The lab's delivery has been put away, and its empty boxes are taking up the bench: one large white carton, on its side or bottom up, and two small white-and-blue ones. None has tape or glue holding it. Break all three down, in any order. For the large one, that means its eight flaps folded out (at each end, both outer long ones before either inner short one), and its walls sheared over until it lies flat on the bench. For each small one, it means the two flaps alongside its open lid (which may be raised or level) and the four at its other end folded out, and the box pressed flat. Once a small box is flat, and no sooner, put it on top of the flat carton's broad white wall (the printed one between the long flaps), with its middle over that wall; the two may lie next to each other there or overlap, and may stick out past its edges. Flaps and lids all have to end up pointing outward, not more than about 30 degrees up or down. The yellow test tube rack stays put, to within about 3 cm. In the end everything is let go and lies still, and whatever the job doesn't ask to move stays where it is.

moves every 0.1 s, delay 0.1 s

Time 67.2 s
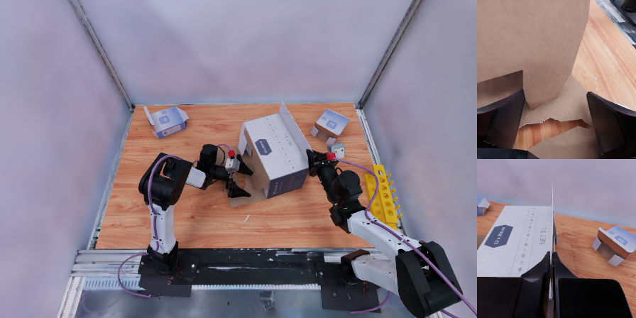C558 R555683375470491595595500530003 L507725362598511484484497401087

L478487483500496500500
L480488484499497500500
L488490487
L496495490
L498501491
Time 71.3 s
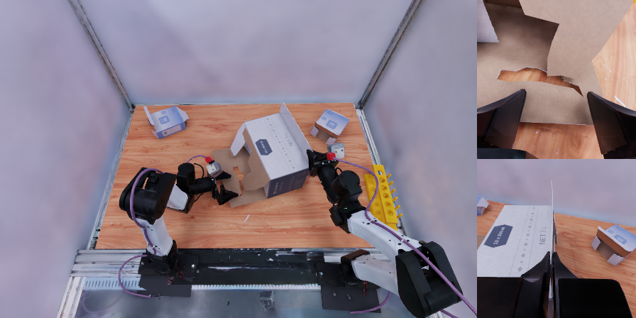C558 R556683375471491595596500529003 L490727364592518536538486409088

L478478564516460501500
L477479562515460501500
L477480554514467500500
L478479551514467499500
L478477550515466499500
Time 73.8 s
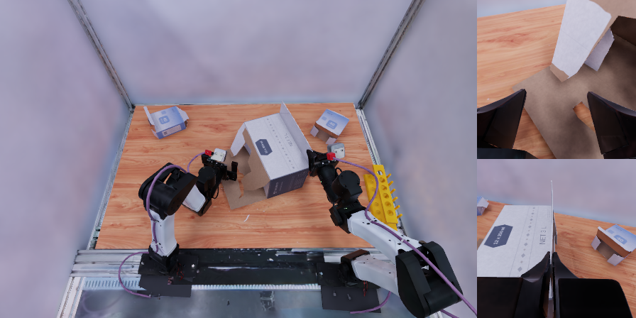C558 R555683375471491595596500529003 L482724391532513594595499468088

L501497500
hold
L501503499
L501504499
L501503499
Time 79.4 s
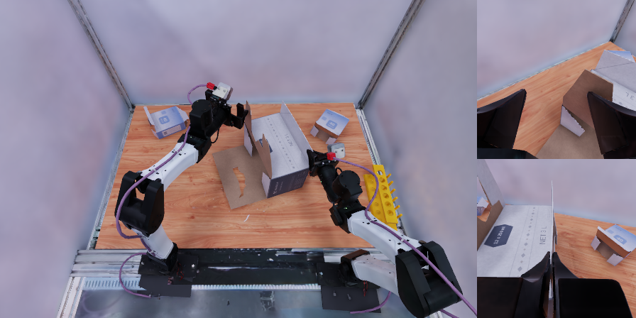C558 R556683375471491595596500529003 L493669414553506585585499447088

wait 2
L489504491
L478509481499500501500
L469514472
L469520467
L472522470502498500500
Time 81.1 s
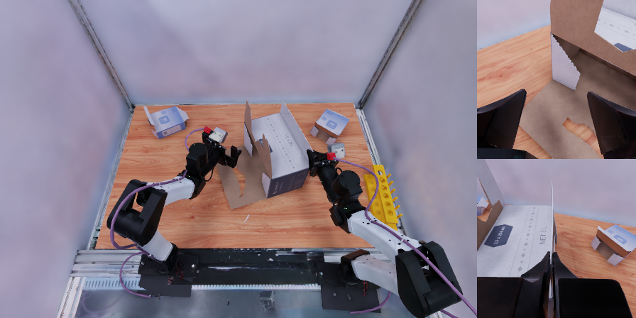C558 R556683375471491595596500529003 L488704393554515583584498446088

L500525498505495498500
L498517498505495498500
L497510499506495497500
L498511499505495497500
L497516497503495498500
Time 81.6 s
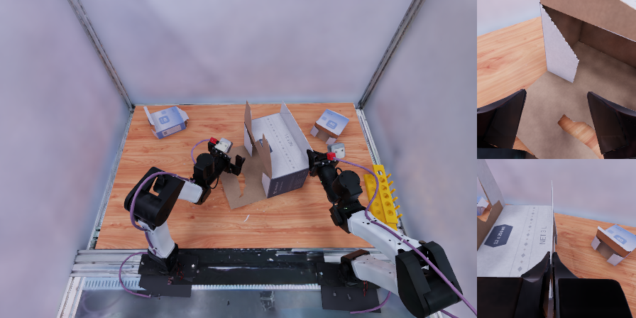C558 R556683375471491595596500529003 L491715392554513583584499446088

L495515496502496499500
L494510496502496499500
L494508497502496499500
L494509496502496499500
L494512496501496499500
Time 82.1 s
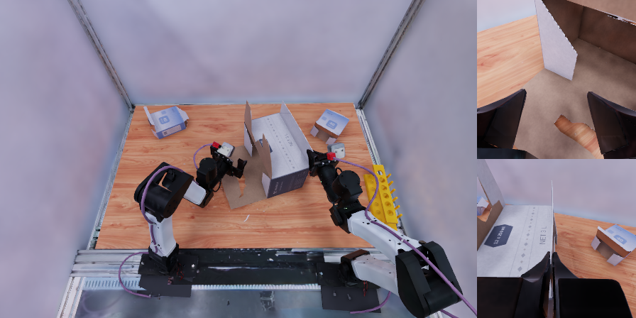C558 R556683375471491595596500529003 L493719392553512584584499446088

L494512496500496499500
L492509496500496499500
L492505496500496499500
L491503496500496499500
L491504496500496499500
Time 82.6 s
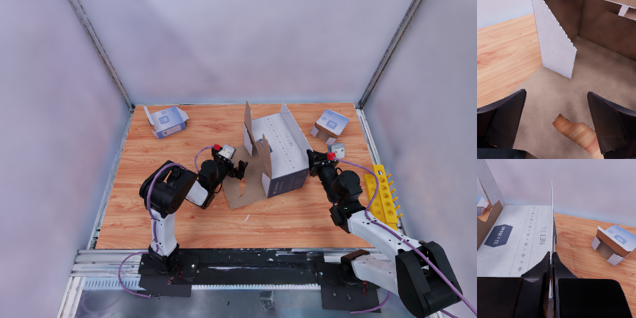C558 R556683375471491595596500529003 L494722392553511584584500446088

L491504496500496500500
L491505495499496500500
L493505496499497500500
L496502498
L498499500
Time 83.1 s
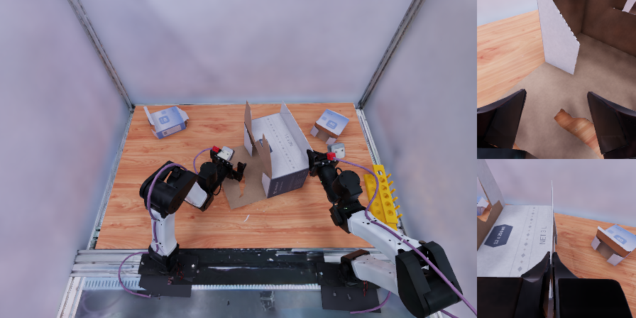C558 R556683375471491595596500529003 L492723391551512585586500449088

hold
hold
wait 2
L508501512
L515502524
L522501536
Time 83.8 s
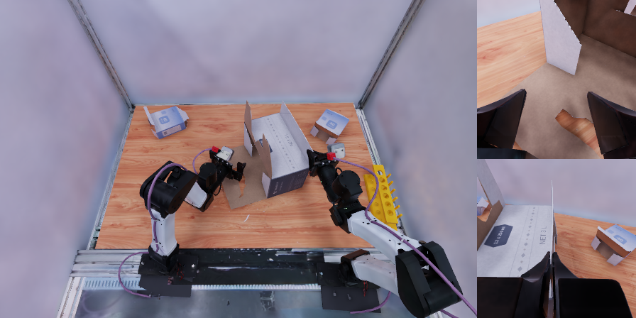C558 R556683375471491595596500529003 L492723392550511586586500449088

L527499543
L527499543
L527501541
L519504528497500501500
L511505515497500501500
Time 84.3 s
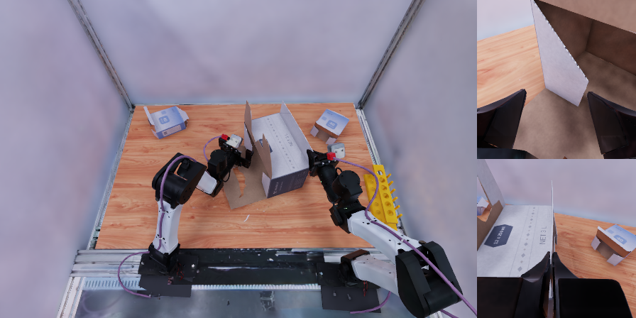C558 R556683375471491595596500529003 L501722407551508586586500449088

L499505510497500501500
L493502514
L480497510
L469493504
L459492503499502500500
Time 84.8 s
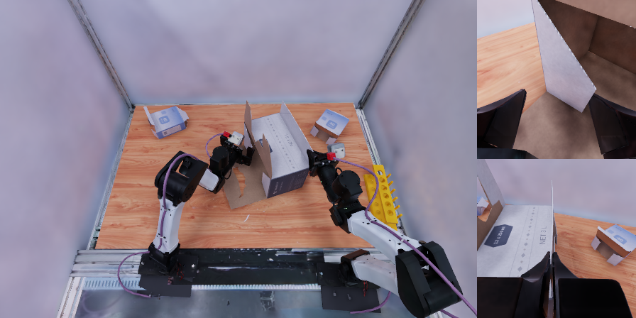C558 R556683375471491595596500529003 L500725409550510586586500450088

L454490502500504500500
L459482513502509499500
L465479520504514499500
L475480528504518499500
L484480535504519500500
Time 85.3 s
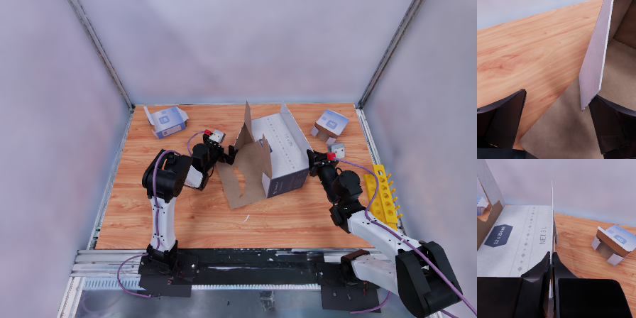C558 R556683375471491595596500529003 L482727413552514584585496448088

L496484527504516501500
L502497512500512502500
L495503487497514503500
L485500475497516503500
L476496466498519503500
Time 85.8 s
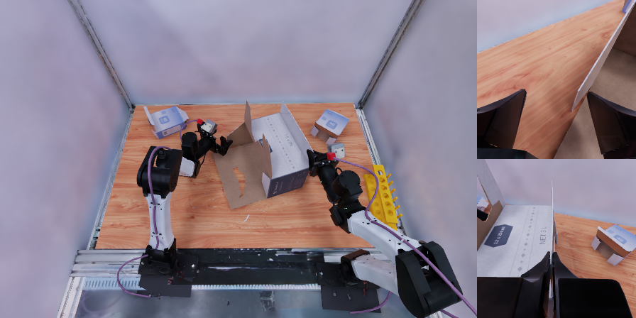C558 R556683375471491595596500529003 L478722419563510577577497437088

L477492470499516503500
L494483466502517502500
L512482460503519502500
L522488450502521503500
L519490461501517502500
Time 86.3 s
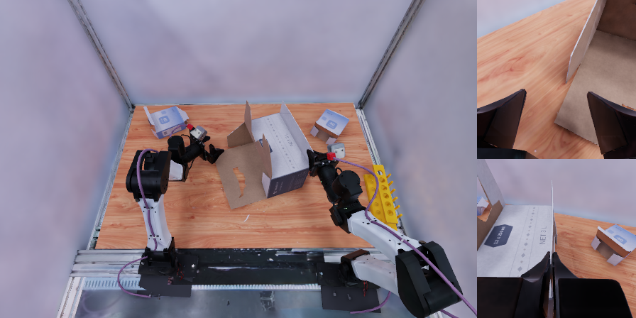C558 R556683375471491595596500529003 L471723408573513567568495427088

L520489461502517502500
L520490459501517502500
L521493451500519503500
L518492460501517502500
L523492463501520502500
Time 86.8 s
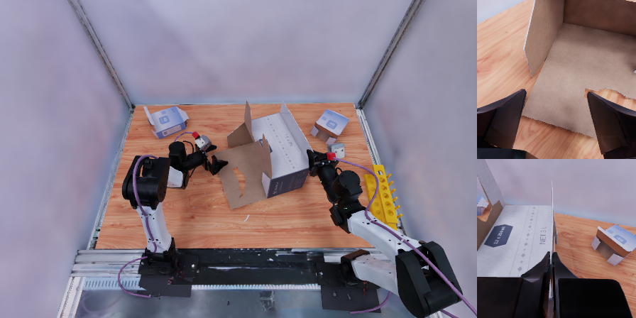C558 R556683375471491595596500529003 L478722394583514554555496417088

L527495463500522503500
L525498466499520503500
L531497465499524504500
L533496468499526504500
L537497465499529504500
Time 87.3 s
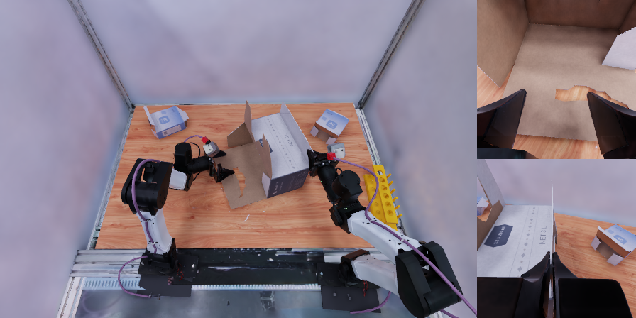C558 R556683375471491595596500529003 L487722384591518536537497407088

L537493466500528503500
L530494468500525502500
L523495470499521501500
L518493474500518500500
L515492478500515499500
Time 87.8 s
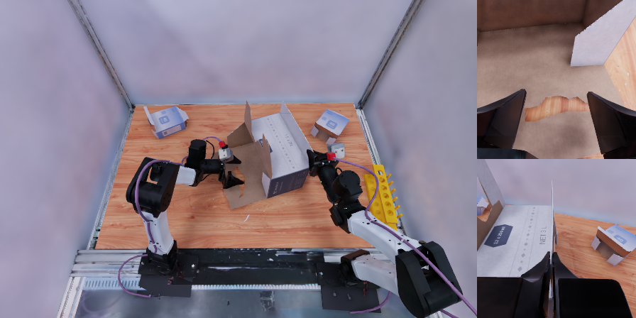C558 R556683375471491595596500529003 L499724374597522512512497401088

L513492480500513498500
L511490483500512498500
L510489486500511498500
L509489487500510498500
L509489488500510498500
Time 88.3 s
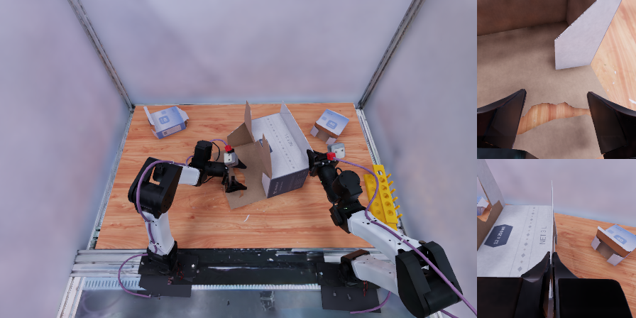C558 R556683375471491595596500529003 L503725369597524502503498400088

L509490487499510498500
L508489489499509497500
L506489491499508497500
L504489492499507497500
L503490494499506497500
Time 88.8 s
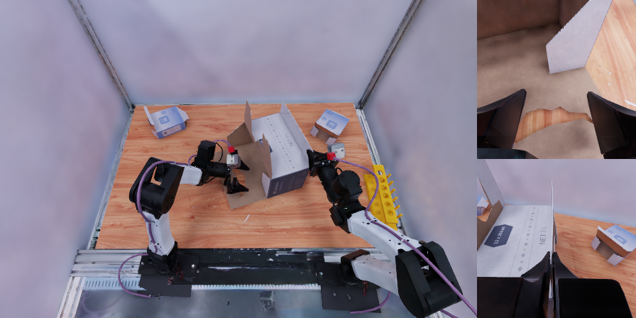C558 R556683375471491595596500529003 L504725367597524498498498400088

L503489494499506497500
L503489495499506497500
L503491495499505498500
L502494495499504498500
L500497495
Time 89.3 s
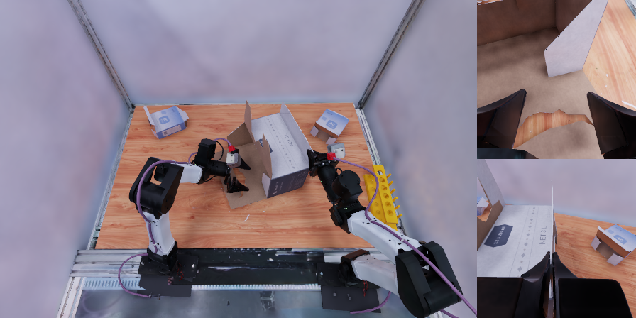C558 R556683375471491595596500529003 L505723367597522494495498400088

L500498497
hold
hold
L500499502
L500499502
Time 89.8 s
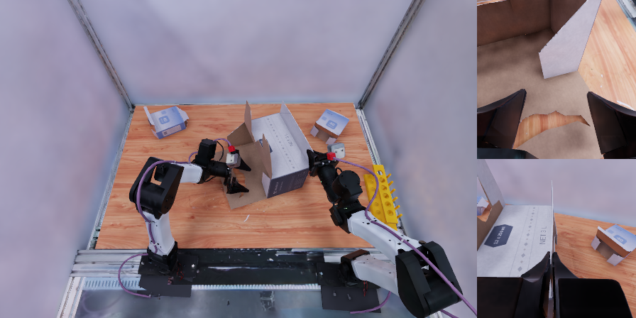C558 R556683375471491595596500529003 L505723365597521492492496400088

L500499502
L500499502
hold
L500499502
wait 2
L514500497501503498500
L528502492500507497500
L541503488500511495500
L546508487497512494500
L530511491496508496500
L514509495496504498500
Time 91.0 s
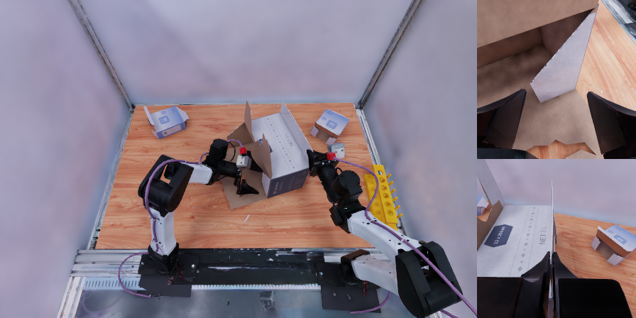C558 R556683375471491595596500529003 L517722362597517482482500402088

L504504489497501499500
L502503479
L486501477
L472500474497500501500
L466496476498496500500
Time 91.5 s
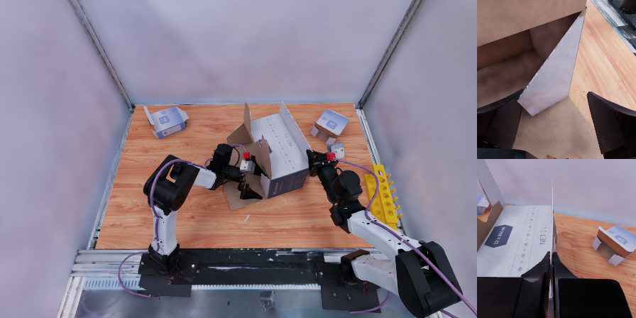C558 R555683375470491595595500530003 L519723357597515479479499402088

L465498474498493500500
L472505470497486500500
L482507469496481500500
L492505474497476500500
L500500482499474500500
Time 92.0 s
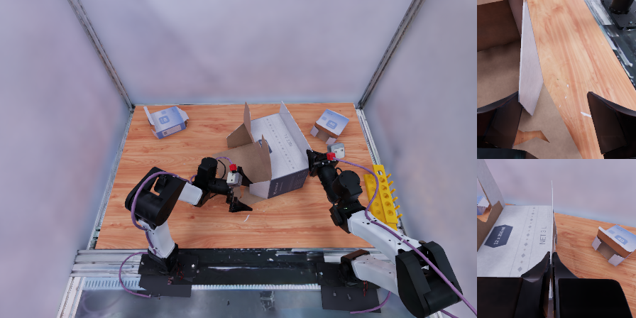C558 R555683375470491595595500530003 L508722345598515489489497401088

L504496490501475499500
L502496500501480499500
L500498504500481499500
L500501504499483500500
L499503499498484500500
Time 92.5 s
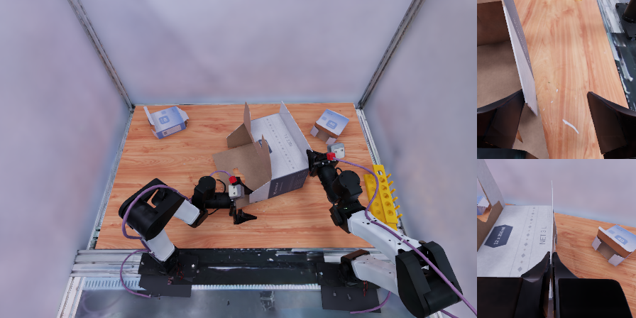C558 R555683375470491595595500530003 L511721338599515507507499400088

L499503498498485500500
L499503499498486500500
L499503498498486500500
L498503498499487500500
L496503500499489500500
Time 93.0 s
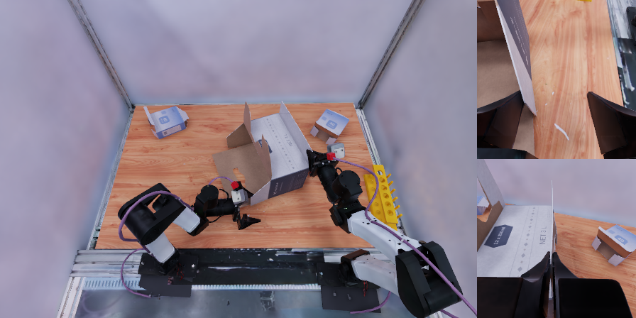C558 R555683375470491595595500530003 L513721335597516517518499402088

L494503504499491500500
L493503506499493500500
L493503504499494500500
L494503503499495500500
L495503503499495500500
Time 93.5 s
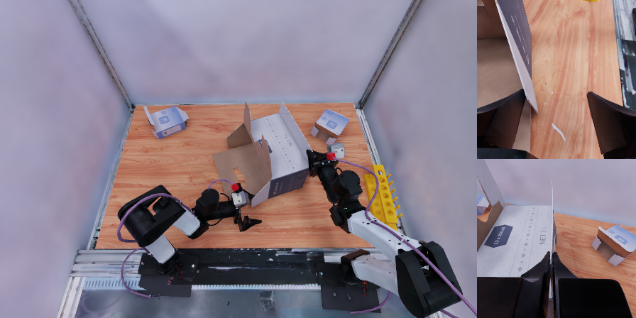C558 R555683375470491595595500530003 L513722335596516522523500403088

L497501503499497499500
L499500502
hold
L500503500
L499504499
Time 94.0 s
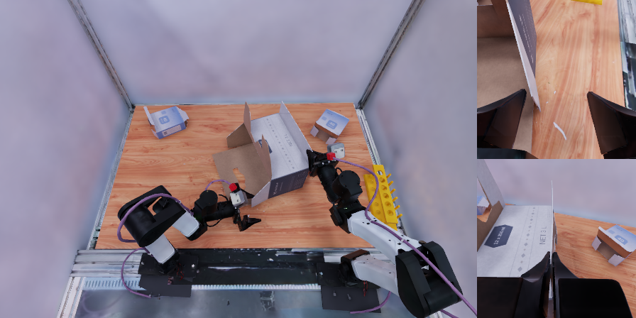C558 R555683375470491595595500530003 L512721336596514526526499403088

L499505499
L499504499
L500504499
L500502498
L500502498
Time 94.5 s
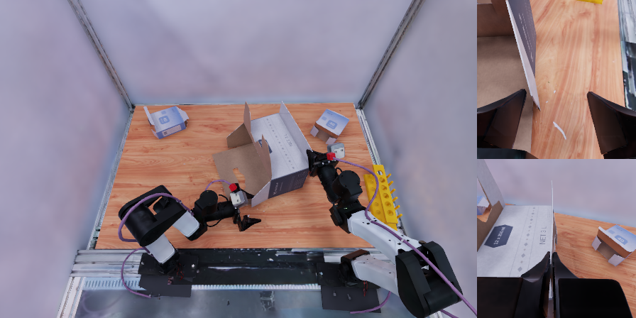C558 R555683375470491595595500530003 L512721336596515526526499403088

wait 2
L494488501500499501500
L488474502500498502500
L483462504500497502500
L485454504499492503500
L490461502496487506500
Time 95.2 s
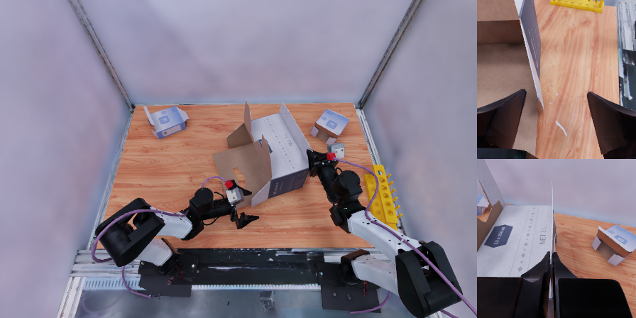C558 R555683375470491595595500530003 L509712336595512528529501404088

L496476502493486509495
L496477504492482510491
L494477507491478511492
L494478508493479509500
R497500498500503500499 L489476511496475506494
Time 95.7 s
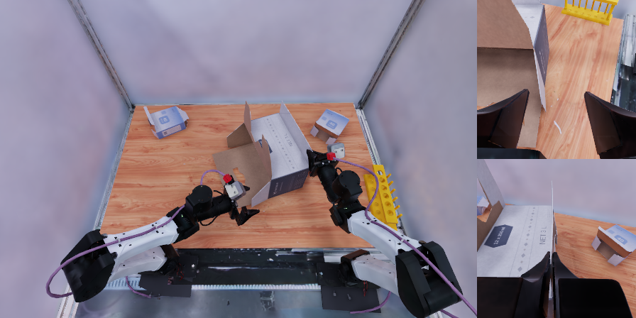C558 R555683375470491595595500530003 L508697335590517540541500409080

R494500496500505500499 L482482516497472505494
R492500494500508500499 L479484518497469504491
R491500493500508500499 L477477520498467502494
R491499493500509500499 L477471521500466500491
R491499493500509500499 L476469521501466499494
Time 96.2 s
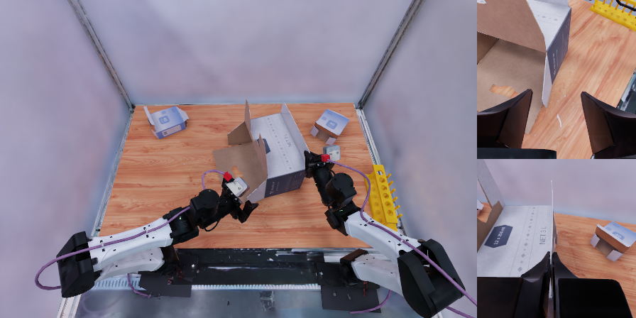C558 R553684373478492597597500522003 L505693337575524562563500423069

R491499493500509500499 L479474521502466498489
R491499494500510500499 L483479521502465499492
R490499496500510500499 L490487521502465499488
R489499496500510500499 L495490521503466499493
R489498497501509499499 L497491520505466498488
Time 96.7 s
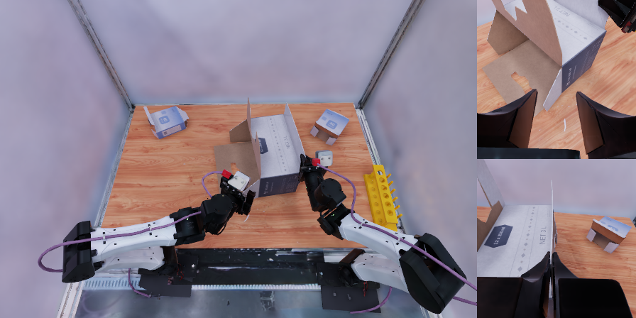C558 R549684370489492599599500511003 L503688342550524583585503448054

R490498497501509499499 L497488519506467496492
R492498498501507500499 L498480515506473493494
R492498498500506500499 L496477511506481492500
R491497498500505500499 L494477507505488492500
R490498498500505500499 L495479504504492493500
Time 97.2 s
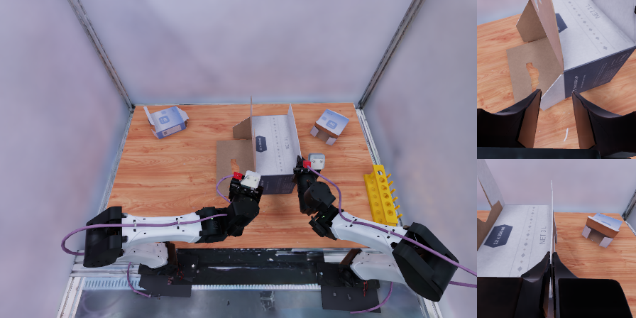C558 R547684369500492600600500500003 L504691347525523594596508472045

R489498498500505500499 L497481503503494494500
R488497498501505500499 L498483502503495495500
R488497498501505500499 L499484501502497496500
R490497499 L499489500501498497500
R493497500 L499494500
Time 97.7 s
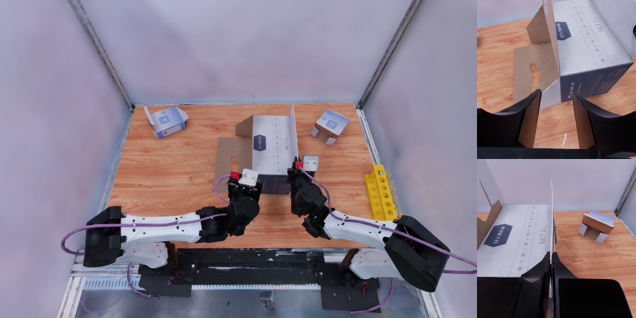C558 R544684367508492599600499492003 L503687347521519596597504478045

R494497501 L499498500
R494497502
R494497502 L500502499
R494497501 L500502499
R495497501 L500502500
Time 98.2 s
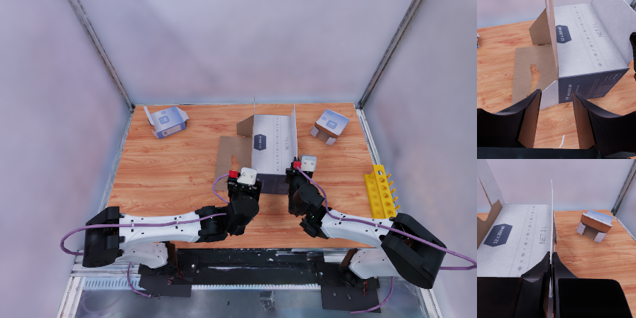C558 R544684367510492599599498489003 L503686348520518596598502479045

R495497500
R496497500
R496497500
R496497500
R497498500
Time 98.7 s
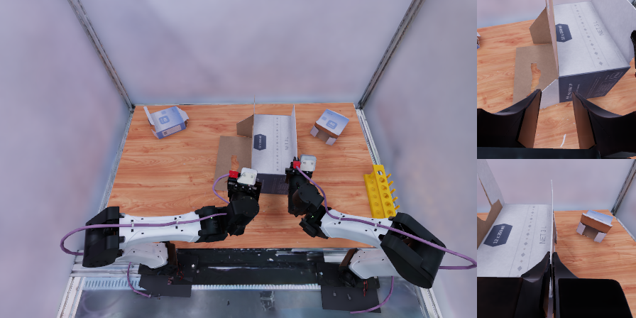C558 R544684368511492599599498489003 L502686348520518596598503479045

R497498500
R497498500
R497498500
R498498500
R498498500
R500498500
R501498500
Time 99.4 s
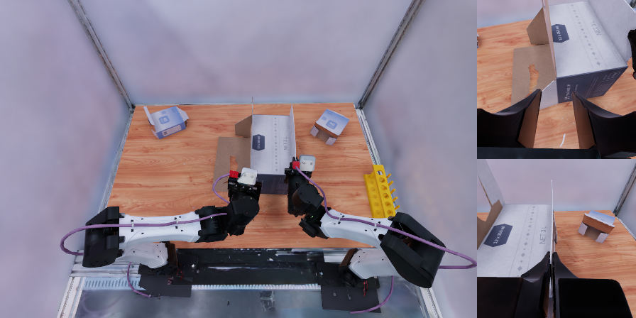C558 R543684368509492599600498491003 L503686347521519596598503478045

R501498500
R501498500
R501498500
R501498500
R501498500
R501498500
R501498500
L503500513501497500500
L505501526501494500500
L509502537501491500500
L510504540500491501500
L509504529500494501500
L506501524501496500495
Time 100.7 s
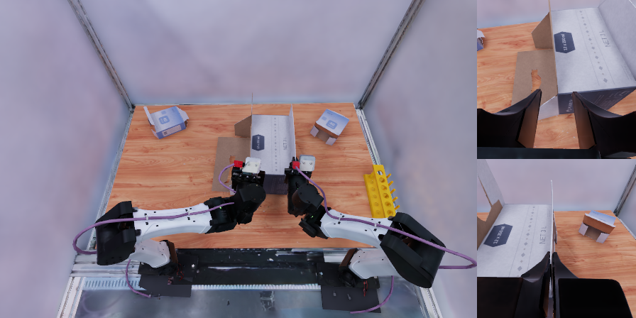C558 R543684368509492599600498491003 L504687357512519597599503487045

L504500521501497500495
L503501522
L503502517
L503503514501499501495
L504503512501499501495
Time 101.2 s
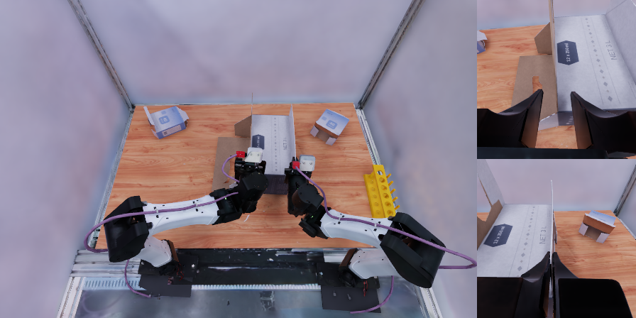C558 R543684368509492599600498491003 L505686364508519598600503491040

L504503513
L503503514500498500500
L502503514
L503502514
L502504511
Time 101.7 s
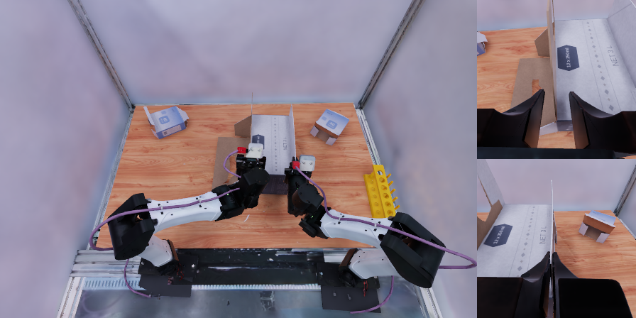C558 R543684368509492599600499491003 L506686368507518598600502493036

L502505508
L502505505
L502504504501499501464
L502504504501499501464
L502504504501499501477
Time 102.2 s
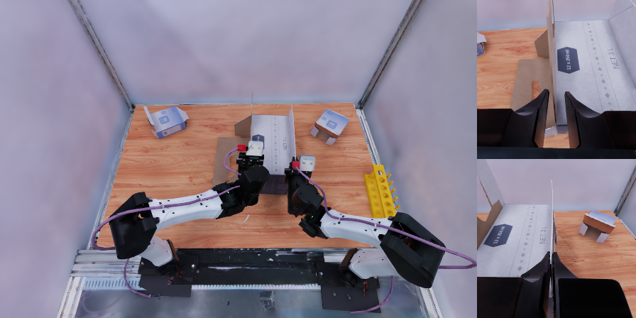C558 R543684368509492599600499491003 L506686369506519598600502493013

L501504503
L501504502
L501504502
L500504501
R498499500 L500504501
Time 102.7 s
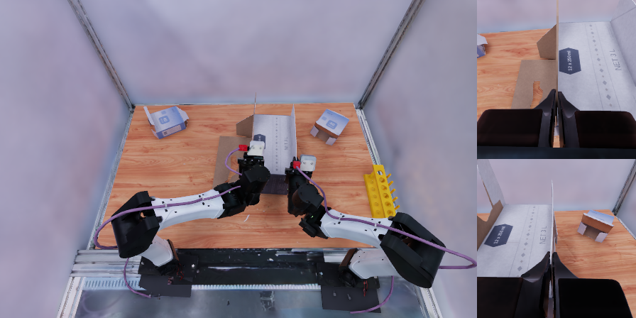C558 R543684368510492599599499490003 L506686370506517598600503493002

R498499500 L499504500
R498499500 L499504500
R498499500 L499503500
R498499500 L499503500
R498499500 L499503500
R498499500 L499503500
R498499500 L499503500
R498499500 L499503500
R498499500 L499503500
R498499500 L499503500
R498499500 L499503500
R498499500500499500529 L499503500
R498499500500499500529 L499502500
R498500485500500500525 L499502500
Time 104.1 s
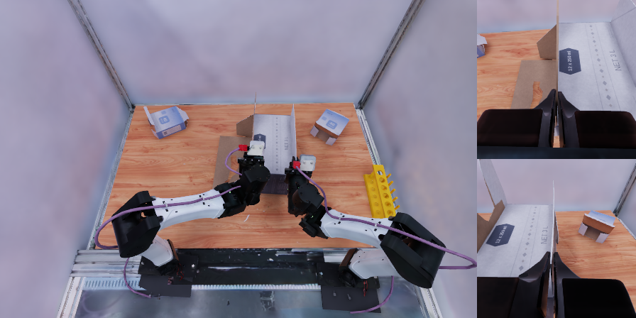C558 R542683368507491599600499493017 L506686371505517598600502494002

R503503471499504500500 L500502498499501503498
R506506467498505499500 L500501497499501503498
R513511461497508498500 L500501497499501503498
R518516460496511496500 L500501497499501503498
R519520465495512495500 L500501497499501503498
